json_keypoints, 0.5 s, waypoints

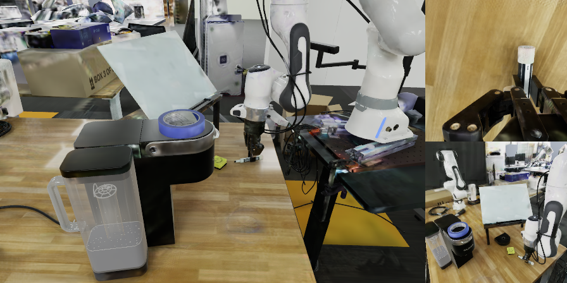R 400 -67 17, -1 1 -100, -11 99 1, 17. Camera 703 781 590, -15 -86 -49, -99 17 1
{"arm": {"points": [401.1, -67.9, 136.7, 402.5, -84.9, 16.5, 398.4, -48.5, 16.9]}}

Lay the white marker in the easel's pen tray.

{"arm": {"points": [480.5, -86.1, 326.9, 491.4, -102.7, 208.2, 479.7, -86.5, 206.5]}}
